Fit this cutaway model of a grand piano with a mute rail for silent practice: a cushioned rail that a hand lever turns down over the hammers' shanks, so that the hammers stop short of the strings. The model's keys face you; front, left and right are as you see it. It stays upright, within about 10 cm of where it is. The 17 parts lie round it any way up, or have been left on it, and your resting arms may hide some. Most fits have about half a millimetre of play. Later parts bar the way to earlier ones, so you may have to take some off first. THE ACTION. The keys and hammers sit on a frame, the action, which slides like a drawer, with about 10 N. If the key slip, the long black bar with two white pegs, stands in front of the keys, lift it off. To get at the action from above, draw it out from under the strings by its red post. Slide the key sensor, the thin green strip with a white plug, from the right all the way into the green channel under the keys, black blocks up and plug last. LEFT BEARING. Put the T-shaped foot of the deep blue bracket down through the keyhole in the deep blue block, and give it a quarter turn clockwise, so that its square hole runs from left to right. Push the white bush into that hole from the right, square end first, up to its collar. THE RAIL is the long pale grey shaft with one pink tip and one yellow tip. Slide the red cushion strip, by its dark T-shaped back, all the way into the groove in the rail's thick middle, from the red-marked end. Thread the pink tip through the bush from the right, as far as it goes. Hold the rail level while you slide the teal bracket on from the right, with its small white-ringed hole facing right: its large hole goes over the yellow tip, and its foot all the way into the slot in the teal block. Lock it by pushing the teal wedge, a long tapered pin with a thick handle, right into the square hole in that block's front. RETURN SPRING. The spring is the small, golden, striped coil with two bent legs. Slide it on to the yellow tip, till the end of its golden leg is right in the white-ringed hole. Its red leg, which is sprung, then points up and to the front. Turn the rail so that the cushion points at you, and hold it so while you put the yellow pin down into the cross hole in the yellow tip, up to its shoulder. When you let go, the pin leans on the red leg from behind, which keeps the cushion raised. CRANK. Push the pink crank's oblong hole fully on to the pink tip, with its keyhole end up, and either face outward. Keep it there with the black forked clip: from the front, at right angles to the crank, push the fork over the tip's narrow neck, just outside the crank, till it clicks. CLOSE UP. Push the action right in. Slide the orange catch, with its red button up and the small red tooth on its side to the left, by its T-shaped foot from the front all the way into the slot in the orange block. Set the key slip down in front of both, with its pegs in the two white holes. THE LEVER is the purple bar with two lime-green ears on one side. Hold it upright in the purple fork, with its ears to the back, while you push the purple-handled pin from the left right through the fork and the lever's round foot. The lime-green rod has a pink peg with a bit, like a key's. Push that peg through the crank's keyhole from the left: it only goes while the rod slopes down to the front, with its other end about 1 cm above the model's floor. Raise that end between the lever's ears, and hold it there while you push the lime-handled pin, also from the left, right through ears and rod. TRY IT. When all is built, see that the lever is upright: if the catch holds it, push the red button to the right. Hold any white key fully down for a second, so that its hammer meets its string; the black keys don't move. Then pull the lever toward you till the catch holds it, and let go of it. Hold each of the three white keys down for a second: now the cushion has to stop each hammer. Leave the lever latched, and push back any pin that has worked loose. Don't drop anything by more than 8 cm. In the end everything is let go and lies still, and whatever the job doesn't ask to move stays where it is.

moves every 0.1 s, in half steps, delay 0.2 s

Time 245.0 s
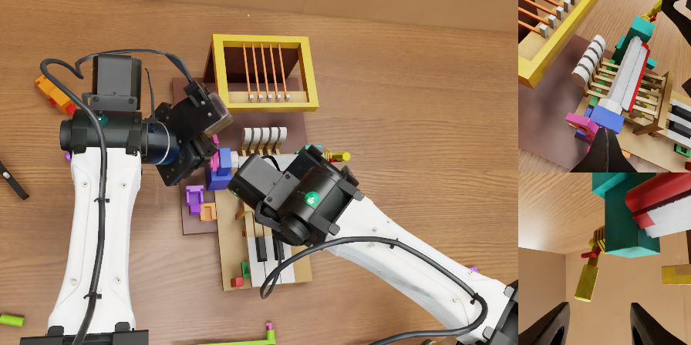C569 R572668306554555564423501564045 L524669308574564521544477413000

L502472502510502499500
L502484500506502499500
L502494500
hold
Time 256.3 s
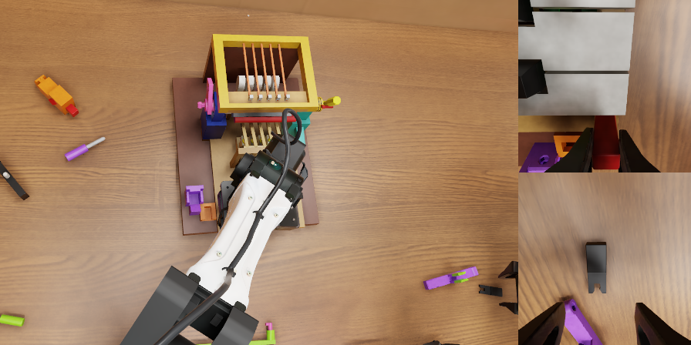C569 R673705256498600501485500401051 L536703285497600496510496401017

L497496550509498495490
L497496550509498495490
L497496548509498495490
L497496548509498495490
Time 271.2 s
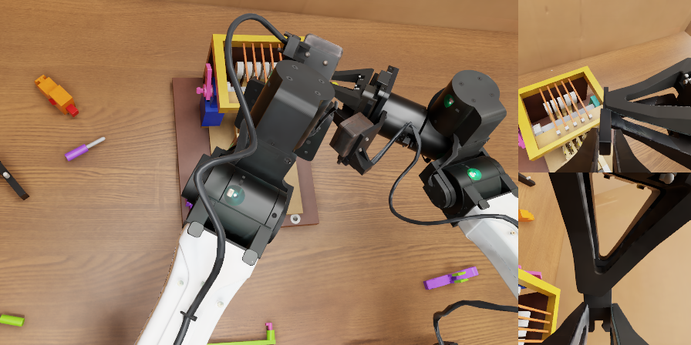C569 R550633322412517544500407536017 L547631317545554572589484457008

L500496500500502498493
L502496498500502500493
L504498498
L502496498
hold
L502496498
L502496498
L502496498
L502496498
L502498498
L502496498
L502498498
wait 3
R500500500500500500533
R498500500500500500533
R500500500500500500524
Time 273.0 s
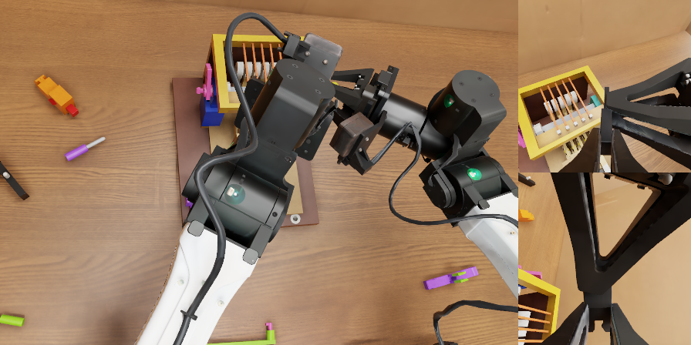C569 R550633322412517544500407536021 L547631317545554571588484456008

L494504503
L492504503502494502493
L492504503502494502493
L490506503500494504493
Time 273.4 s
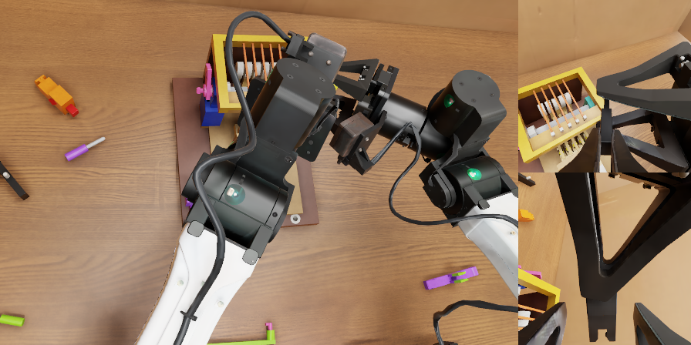C569 R550633322412517544500407536049 L549630317548553570587482454008

L490510501
R530508485496502500500 L494508499
R560516468492502499500 L496508500
R595508472480512502500 L496508498
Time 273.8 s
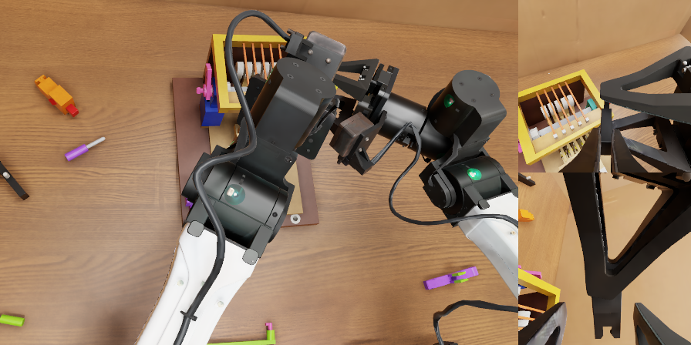C569 R551634322412518544500407537049 L548630318546552572588484455008

R618492484471522505500
R619482496465532512500
R616482504456540518500
R610494501448546521500
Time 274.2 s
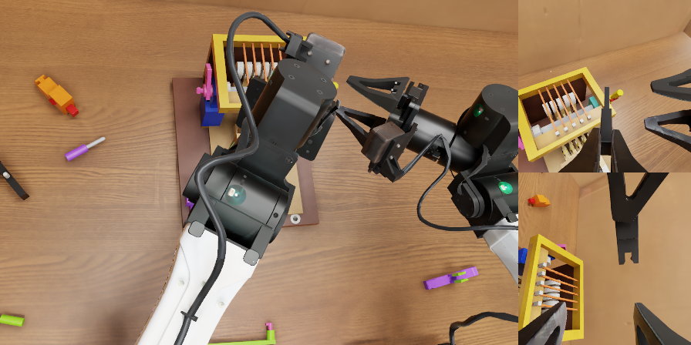C569 R570639321419527553505415552050 L548630317545553571588484456008

R608500503445550522500
R608494501451556523500 L480528480492486501493
R609488499453558523500 L460554464485472505493
R608486489453560525500 L440580456479458508493
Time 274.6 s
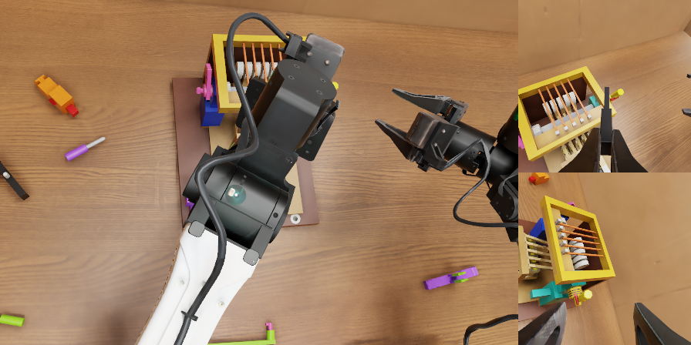C569 R588646320432542560528438574050 L547632316544554571589484457008

R606488485455562525500 L434594457477450512493
R603488477457564526500 L426604460476446516493
R602486470459566524500 L422604460480442518493
R596486462461566524500 L417600471486442521493
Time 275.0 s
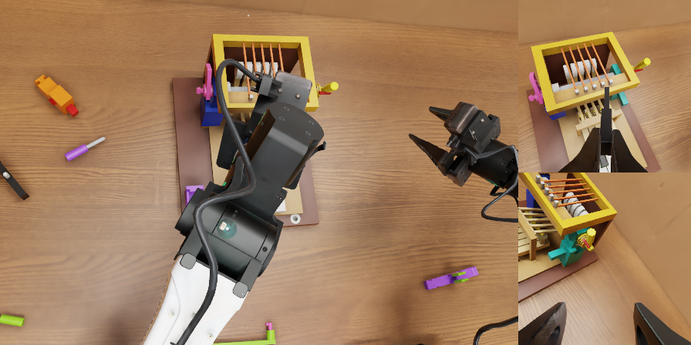C569 R604652317445554564554464576050 L539644309529564572596486474008

R595486458461566524500 L411596483490442521493
R588486449463568526500 L428580535494454517493
R584486446465570525500 L448564577501468510493
R572482441467566523500 L463558601499480506493
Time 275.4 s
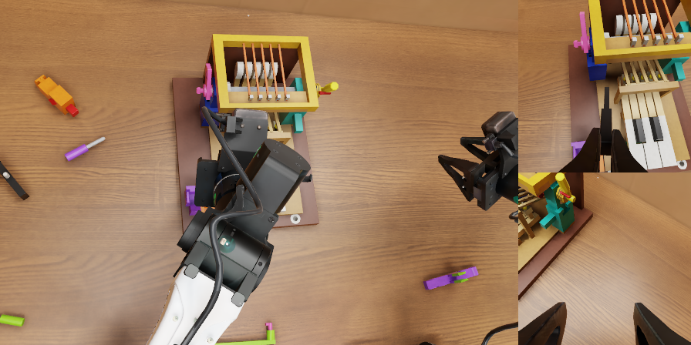C569 R620657308460568562581494559050 L528661304503572569600497500008

R566482443470564521500 L468560593495490508493
R546474469487544513500 L482540579497496506493
R525468491500526504500 L493520570
R510466503506512501500 L498510556
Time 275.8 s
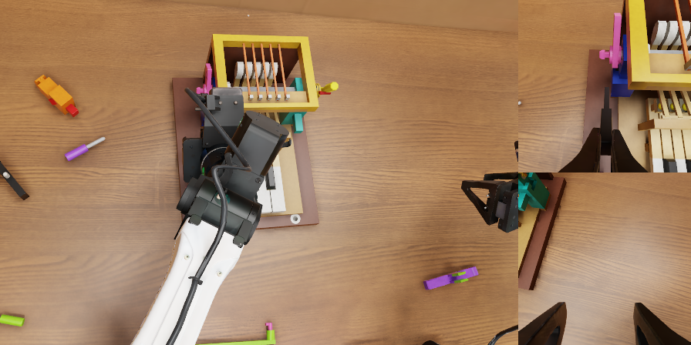C569 R632660296472579555595517525050 L521673318491572568599501512008

R506466505508506499500 L499510548
R504466504508504499500 L501506532
R504466504508504499500 L503502524
R504472502508504499500 L504496521
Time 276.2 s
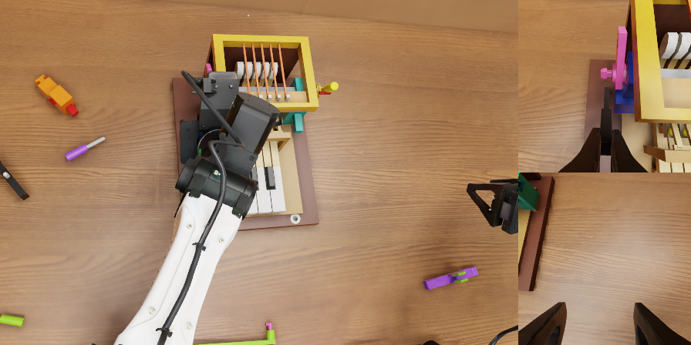C569 R632659296474579555596517521050 L520676324491572569599501512008

R502484502 L504496519
R500494502 L502496518
L502496518
L501498514
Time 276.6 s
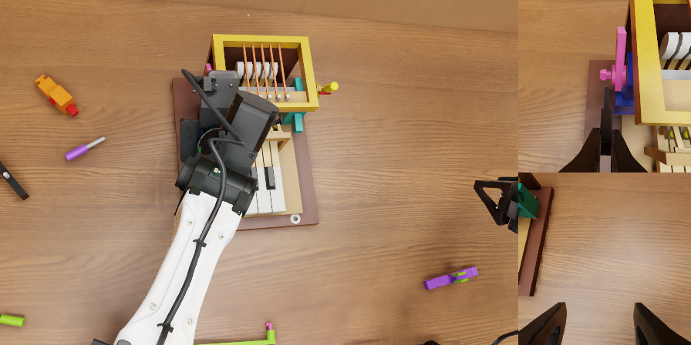C569 R633656296475578558597516520050 L521675325492572569599501511008

L501500508
hold
hold
hold
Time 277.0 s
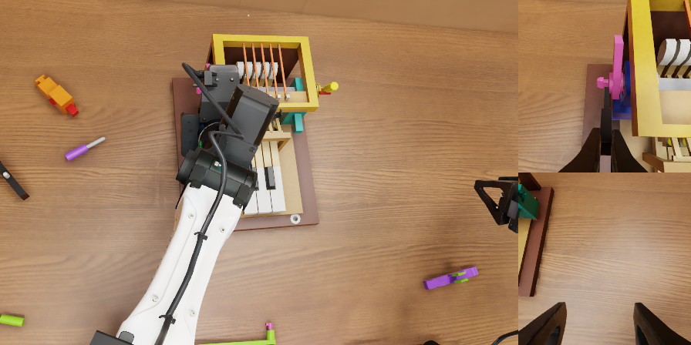C569 R633656296475578558597516519050 L521675326492572569599501511008

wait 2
L496502504
L493504509
L493506511
L495504508
hold
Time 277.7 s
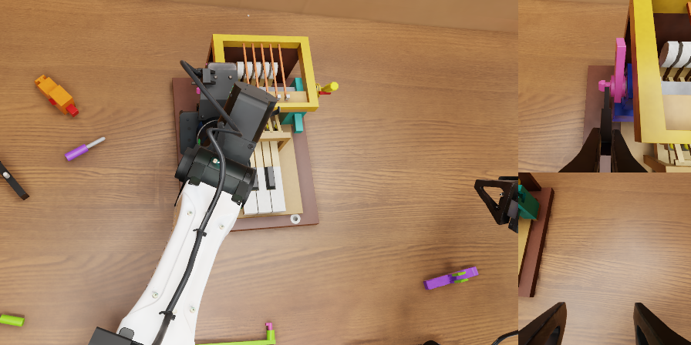C569 R633656297475577558597516520050 L520675327492572569599501511008

hold
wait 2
L503500506498500500493
L505502511494500501493
L503504506
